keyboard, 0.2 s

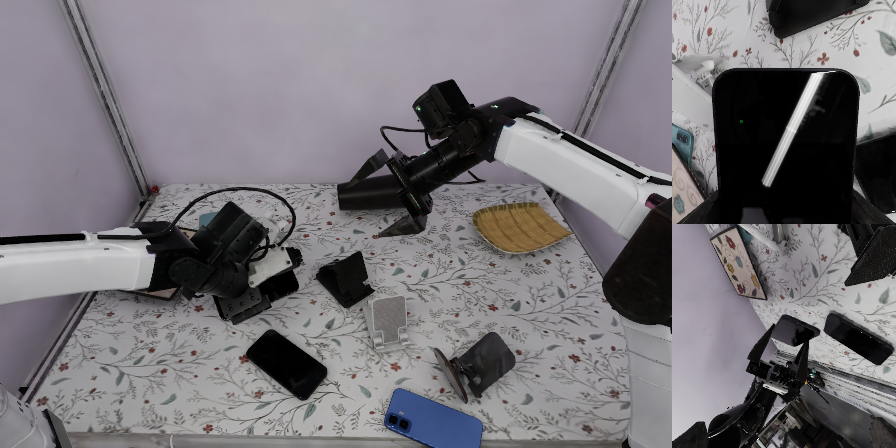R 49 408 519, -78 62 1, 56 71 -43, 95. L -156 547 470, 16 82 54, 41 44 -80, 72. Camera 668, -1 65 76, 100 1 0

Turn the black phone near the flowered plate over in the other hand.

R> a2 w1 k1 L> d15 r14 w1 i4 q1 l1 x41
